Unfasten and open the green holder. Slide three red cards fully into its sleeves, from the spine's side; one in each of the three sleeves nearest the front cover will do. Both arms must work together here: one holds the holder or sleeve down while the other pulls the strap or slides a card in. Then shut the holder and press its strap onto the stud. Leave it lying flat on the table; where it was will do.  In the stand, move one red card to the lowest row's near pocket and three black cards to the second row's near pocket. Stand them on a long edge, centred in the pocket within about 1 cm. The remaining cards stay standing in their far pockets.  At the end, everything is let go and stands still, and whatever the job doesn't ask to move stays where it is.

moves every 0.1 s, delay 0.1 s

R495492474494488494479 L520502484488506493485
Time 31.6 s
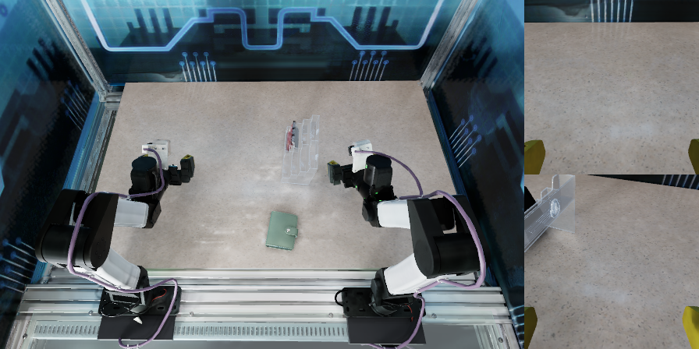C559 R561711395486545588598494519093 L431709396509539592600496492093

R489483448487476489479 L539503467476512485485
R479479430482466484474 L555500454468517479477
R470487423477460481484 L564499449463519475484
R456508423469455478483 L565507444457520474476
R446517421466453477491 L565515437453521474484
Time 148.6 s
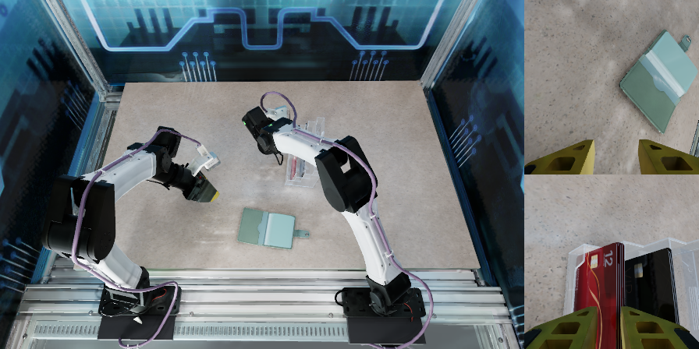C559 R523718420545566560586450491013 L465710365569573499548454425029

R501503499
R500503499
R500502499
R500502499
R500503499
R500502499
R500502499
R500502499
R500502499
R501502499499500501494
R502501499499500501495
R501501499499500501489
R501502498498499502492
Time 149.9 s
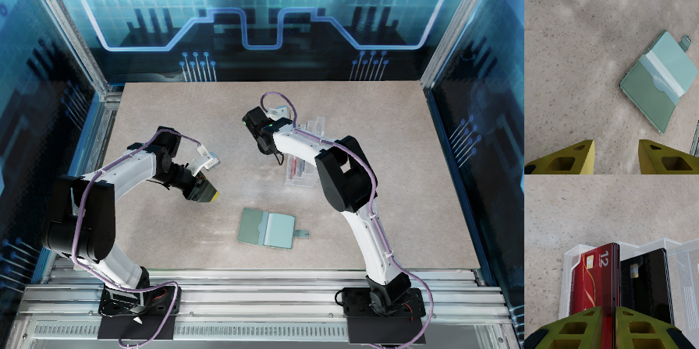C559 R524718420546565560585448490005 L465710365569573499548454425029

R499503498498499502500
R499504497497499503500
R499504497497499503500
R499504497497499503500
R499503497497499503500
R499503497497499503500
R499504497497499503500
R499504497497499503500
R499504497497499503500
R499504497497499503500
R499500498497499503500
R499497499497499503500
R499492499497499503500
R499487499497499503500
R499482499498499503500
R500476499
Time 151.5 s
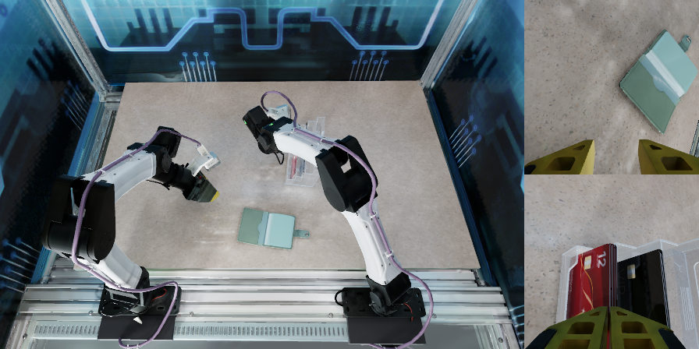C559 R525717420546565560585448491001 L465710365569573499548454425029

R500470499
R500464499
R499457499
R498452500503500502500
R498454502504500503500
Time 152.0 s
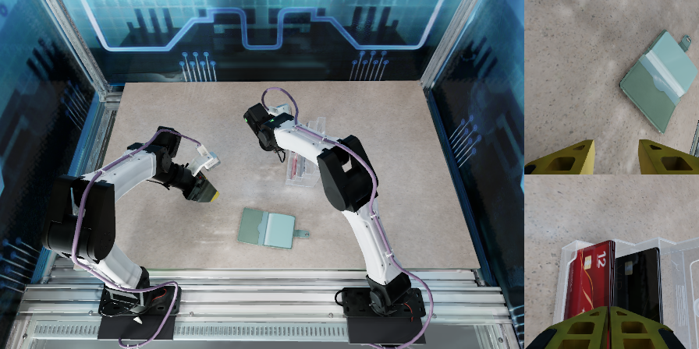C559 R525716419546568557585447494001 L465710365569573499548454425029

R498458503505500503500
R498463502505500503500
R498464503506500503500
R497464503506500503500
R497464503506500504500
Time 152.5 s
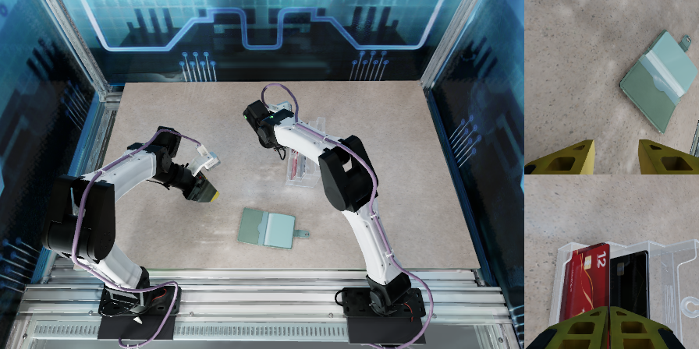C559 R525714419547569555584446495000 L465710365569573499548454425029

R497466503506500504500
R497470503506500504500
R497476503506500503500
R497486503504500502500
R499498501
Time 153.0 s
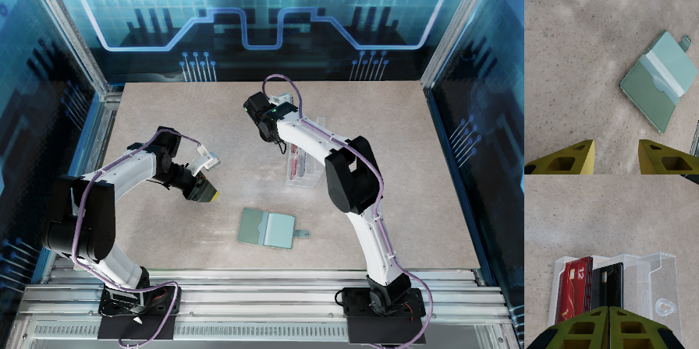C559 R525705419545567559586450492000 L465710365569573499548454425029

R499504501
R499505500
R500505500
R501505500
R501505500
R501505500
R501505500
R501505500
R501505500
R501505500
R500505500
R500505500
R500505500
R501505500
R510502496501500507540
R520499492502501516540
R525491490503501522540
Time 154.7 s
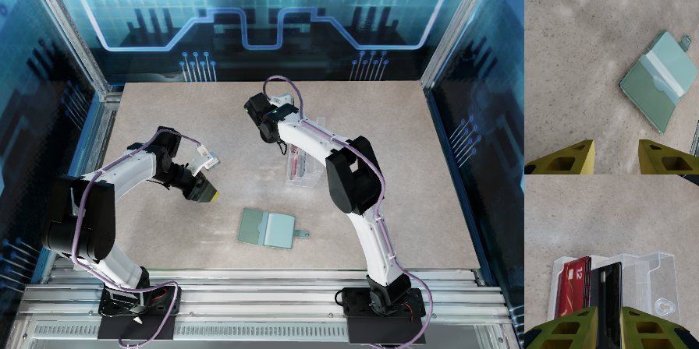C559 R525706419545567559586450492013 L465710365569573499548454425029

R522471498509501529539
R512469503512500528531
R506482501509498524513
R496496503506497517500
R491502504505496513500
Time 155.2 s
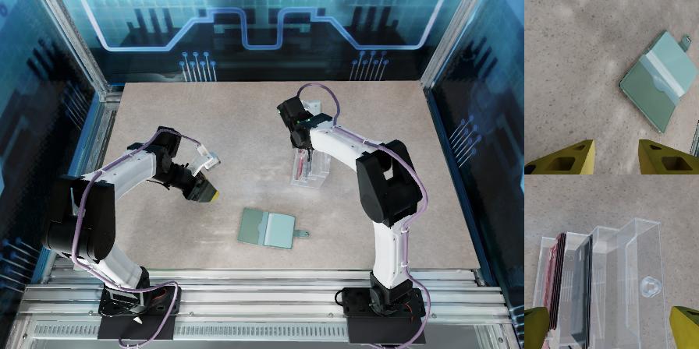C559 R539708413534574558594467486077 L465710365569573499548454425029

R488502506505496510500
R489508504502496509500
R489509503500496508500
R489509501499496508500
R490509499498496508500
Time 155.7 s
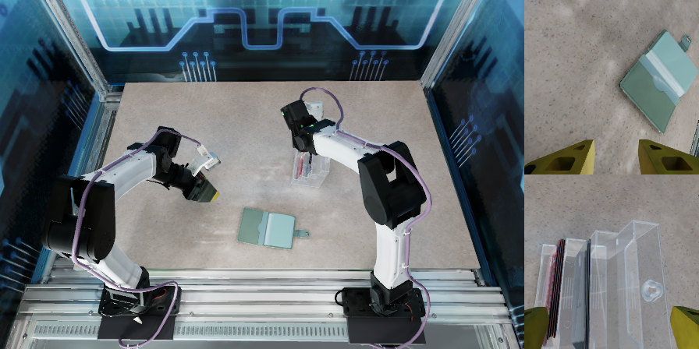C559 R540708415531571563595472484077 L465710365569573499548454425029

R486509498497496507500
R483510498496496507500
R483510498496496507500
R482509500496496507500
R479509501496496507500
R479510501496496507500
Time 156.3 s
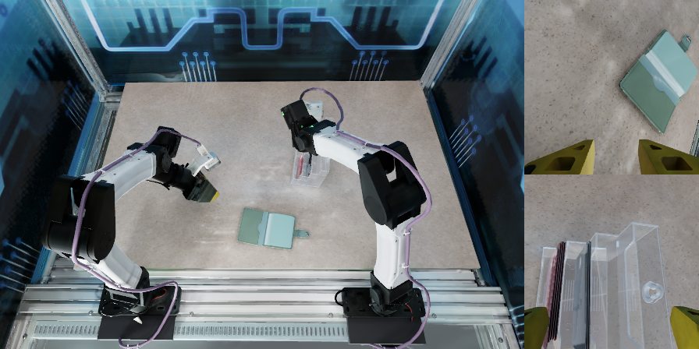C559 R540708415531571564595473484077 L465710365569573499548454425029

R478510502495496507500
R479508502496497506500
R483503503497498506500
R487501500497498505500
R489499499497498505500
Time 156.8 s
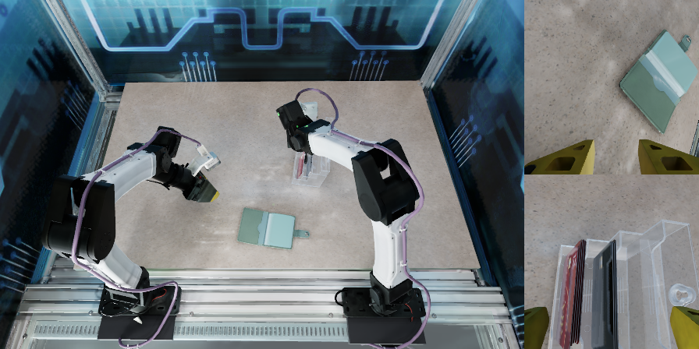C559 R536711416528572563596474486077 L465710365569573499548454425029

R489499499497498505500
R489499499497498505500
R489499499497498505500
R490500500498498504500
R492500500499498503500
R494500500
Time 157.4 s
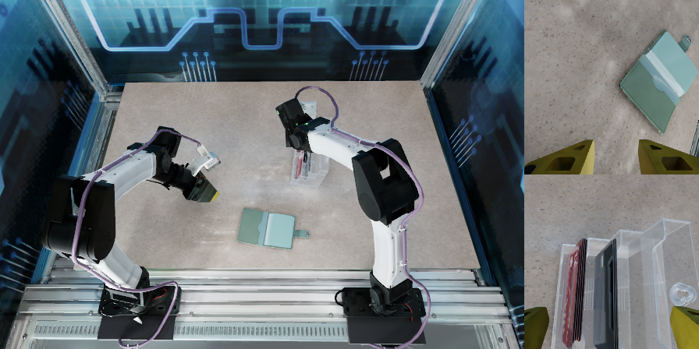C559 R534711416526574562597477487077 L465710365569573499548454425029

R496500500
R497500500
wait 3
R496500501
R493500502
R491500502
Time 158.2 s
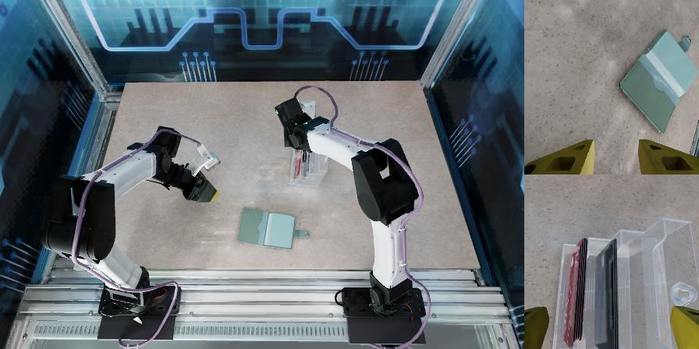C559 R533711416524575562597478489077 L465710365569573499548454425029

R492500502
R495500502
R496500502
R496500502
R496500502
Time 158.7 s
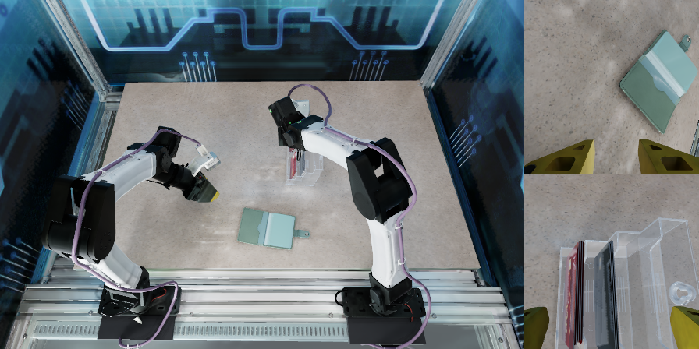C559 R529711417522575562597480490077 L465710365569573499548454425029

hold
hold
R504500500
R505500500500502498500
R505500500
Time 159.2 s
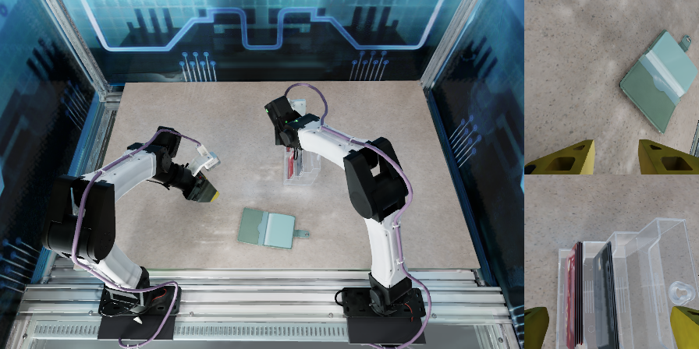C559 R526711418522575562597480490077 L465710365569573499548454425029

R505500500
R504500500
R504500500
R504500500
R504500500
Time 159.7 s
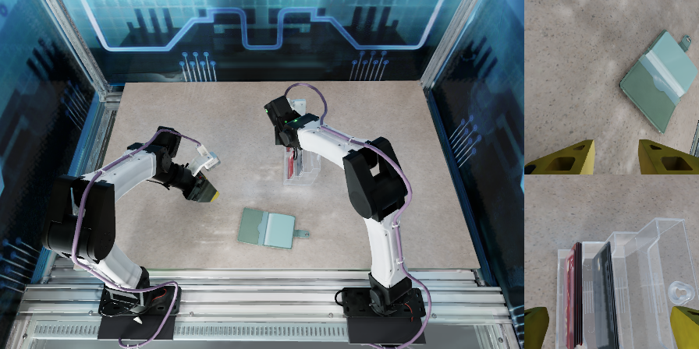C559 R526711418523575562597480489077 L465710365569573499548454425029

R503500500
R503500500
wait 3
R501493500
R500487500
R500480500
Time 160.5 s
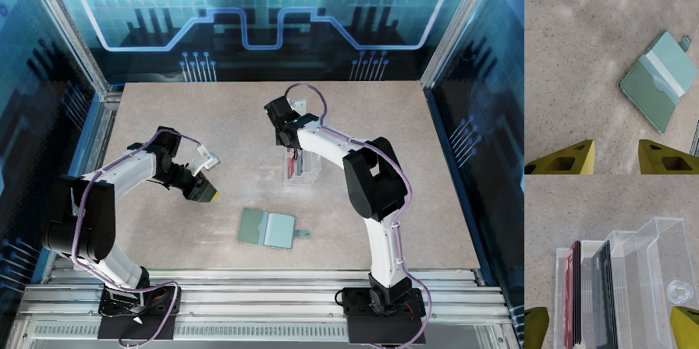C559 R527711418524575561597478489077 L465710365569573499548454425029

R499475502
R499478502
R499483501
R500487500
R499487501503500502500
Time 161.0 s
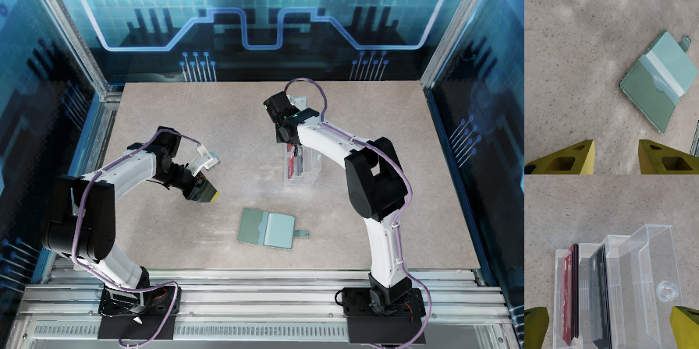C559 R527708417525576560597476489077 L465710365569573499548454425029

R499486502503500502500
R499486502503500502500
R499487502503500502500
R498487502503500502500
R499487502503500502500
R499487502503500502500
R499489502503500502500
R498493502
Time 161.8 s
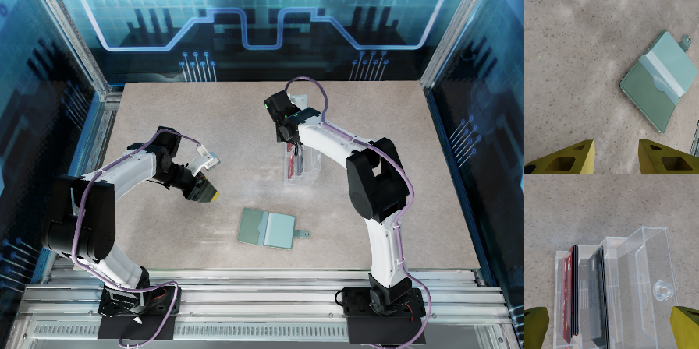C559 R527706417525575561597477489077 L465710365569573499548454425029

R499498502
R499501502
R499502501
R499502501
R499502501
R499502501
R499502501
R499502501
R499502501
R499502501
R500502501
R500502501
R499502500
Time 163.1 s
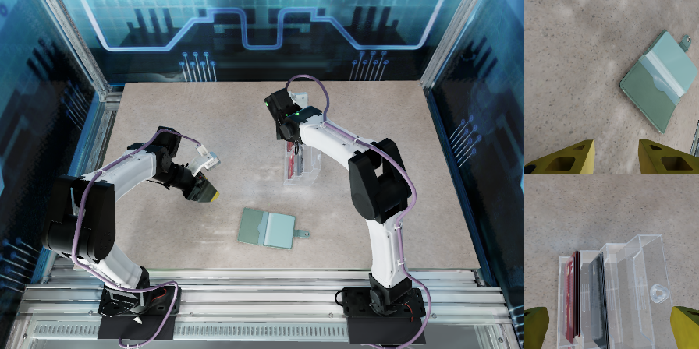C559 R527704418524575562597478488077 L465710365569573499548454425029

R499502500
R500503500
R498503501499499496477
R495503503498497493477
R492504504498496490465
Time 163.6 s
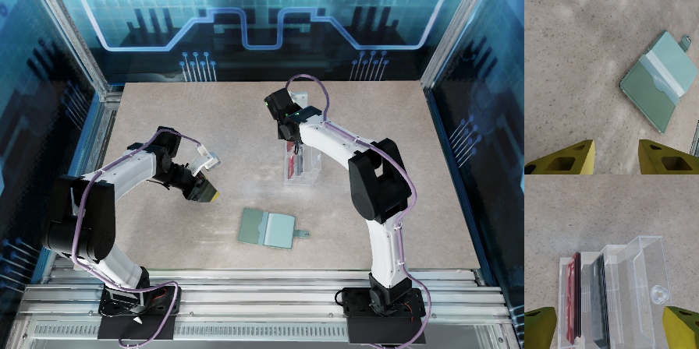C559 R527703419524574563597479488061 L465710365569573499548454425029

R491512502495495486477
R493521497492495482481
R496525494491495480493
R498527492491497479500
R498527492492498478500
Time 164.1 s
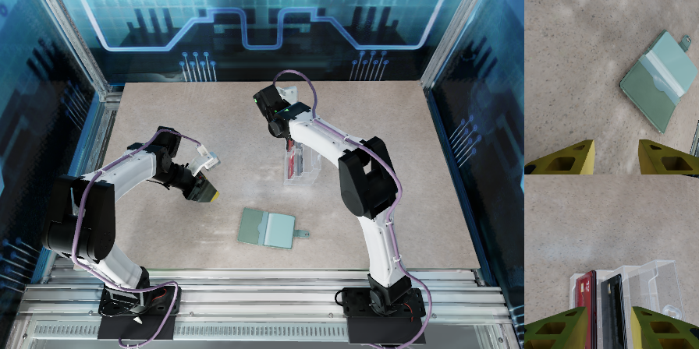C559 R522702422528570565595470491026 L465710365569573499548454425029

R499529492493499479500
R502530491493499481500
R505525491493499484500
R507523492493499488500
R507521493494499490500
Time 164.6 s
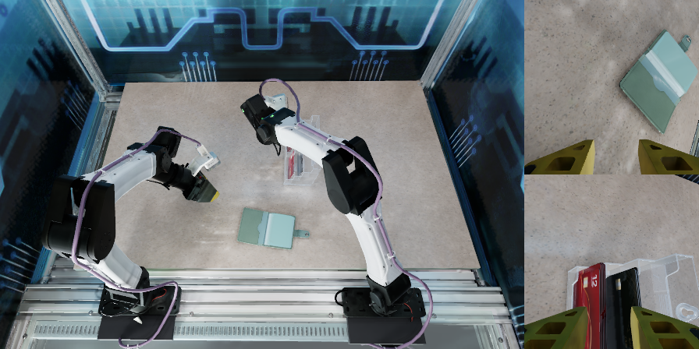C559 R519708422538567564590457492026 L465710365569573499548454425029

R506522493494499491500
R505525492494499492500
R505525492494498492500
R505527492494498493500
R505529492494498493500
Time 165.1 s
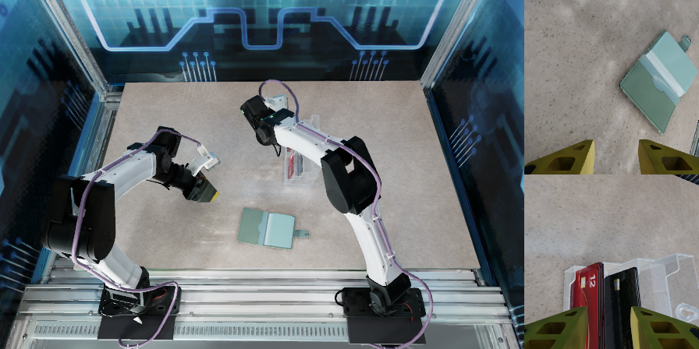C559 R520709422539566564589456491026 L465710365569573499548454425029

R505529492494499493500
R505527493494499493500
R505526493494499493500
R505524492494499493500
R505522493495499493500
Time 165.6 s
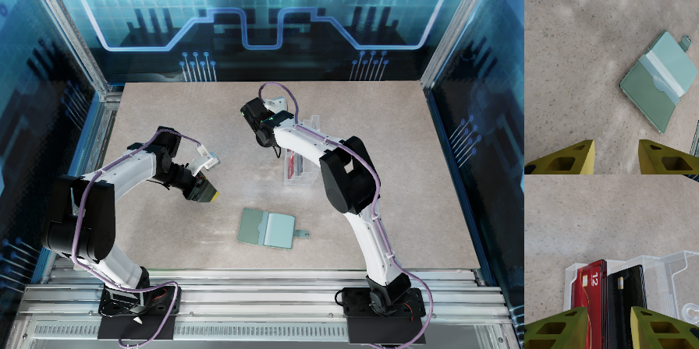C559 R520711422539566564589455492026 L465710365569573499548454425029

R505522493495499493500
R504520493495499494500
R503514494496499496500
R501505496498499498500
R500499498
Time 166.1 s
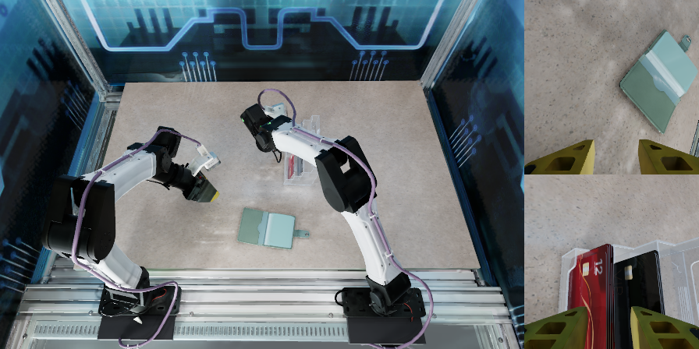C559 R521717421542567561587450494026 L465710365569573499548454425029

R500498499
R500498499
R500498499
R500498499
R500497500
R500497500
R500497500
R500497500
R500498500
R500497500
R500498500
R500498500
R500498500
R500498500
R500498500
R500498500
R500498500500500500490
R500498500500500500490
R500498500500500500494
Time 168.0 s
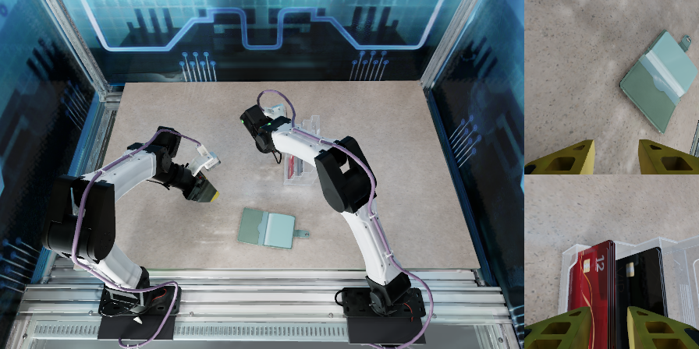C559 R521717420543567561586450495022 L465710365569573499548454425029

R500498501
R500498501
R499498501
R499498501500500500492
R499498501500500500492
R499498501
R499497502
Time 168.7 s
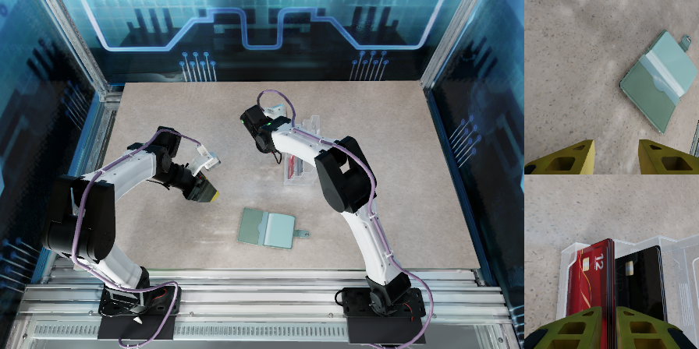C559 R521717420543567561586449495008 L465710365569573499548454425029

R499498501
hold
R500503500
R500505500
R500507500
R500509500
R500510499
R501510499
R501510499
R500509499
R500509499
R501509499
R501509499
R501509499
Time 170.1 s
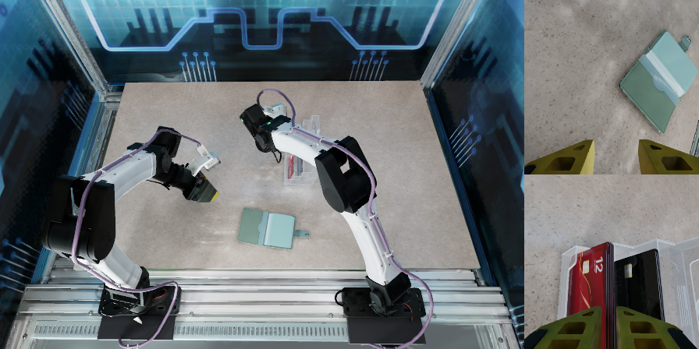C559 R521716420543567561586450495008 L465710365569573499548454425029

R500508500
R500506500
R500505500
R500505500
R500505500
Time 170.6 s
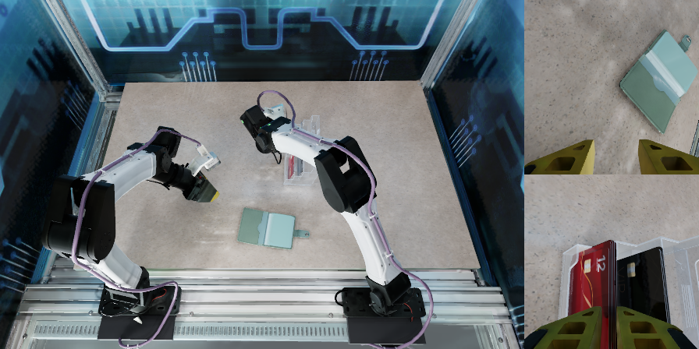C559 R521717420542567561586450495008 L465710365569573499548454425029

R500504500
R500503500
R500503500
R500502500
R500502500
R500502500
R500502500
R500502500
R500502500
R500502500
R500502500
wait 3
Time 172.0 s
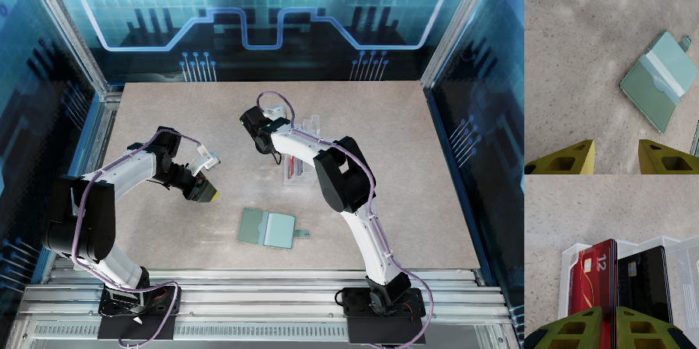C559 R521718420543566561586449495008 L465710365569573499548454425029

R499501499500499501492
R499501499500499501492
R499502498
R499502498
R499503498
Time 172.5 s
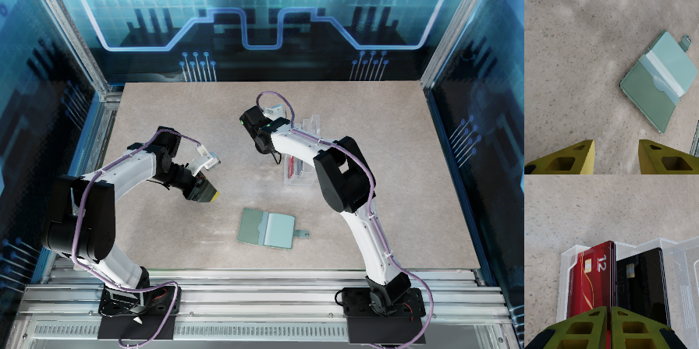C559 R521717421544565562585448494001 L465710365569573499548454425029

R499503497
R499503497
R499503497
R499503497
R499503497
R499503497
R499503497
R499499498
R499496499
R500491499
R500486499
R499481499
R498475499
R499469499
R500462500
R501456501
R502451501503501501499
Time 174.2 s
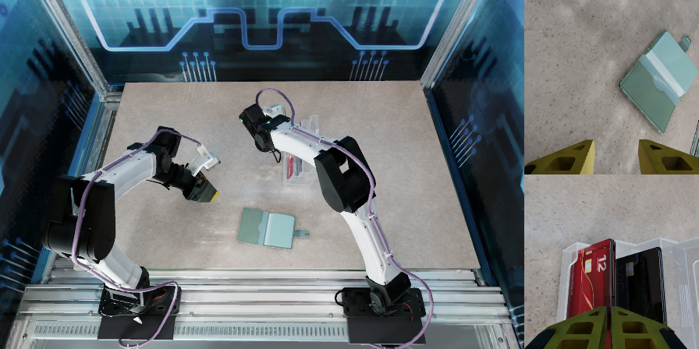C559 R520716420542568560586449498001 L465710365569573499548454425029

R503456501504501501499
R503461501505501501499
R503465501505501501499
R503465501505501501499
R503465501505501501499
R503465501505501501499
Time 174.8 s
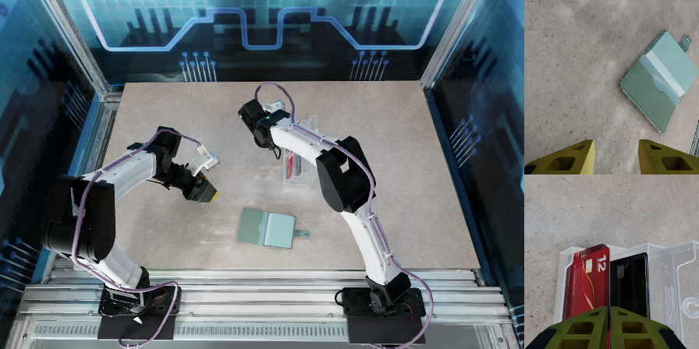C559 R520713420542569559586449499001 L465710365569573500548454425029

R503467502506501501499
R503470502506501501499
R502476503505501501499
R502487503504501500499
R502498501
